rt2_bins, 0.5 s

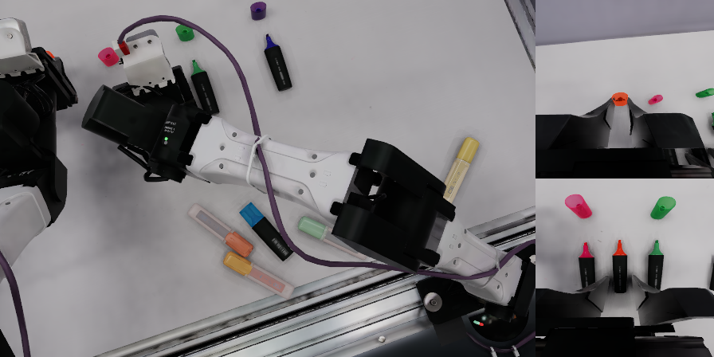R 425 83 18, 68 1 -73, 2 -100 0, 50. L 539 231 66, 94 -10 -33, -11 -99 0, 25. Camera 174 -1 734, 13 -5 -99, -32 -95 0

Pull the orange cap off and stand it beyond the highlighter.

0 115 123 167 125 136 134 113 128 121 131 128 129 127 230
